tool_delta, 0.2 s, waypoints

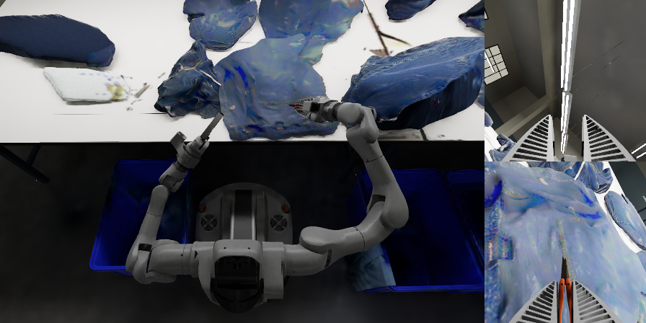R 223 903 811, -44 60 66, 19 -66 73, 18. L -110 803 677, 64 -57 52, -4 -70 -72, 39. Camera 990, -2 86 51, 100 3 0

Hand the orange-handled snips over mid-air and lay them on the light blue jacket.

R459500492501491485486 L500500500500500500501
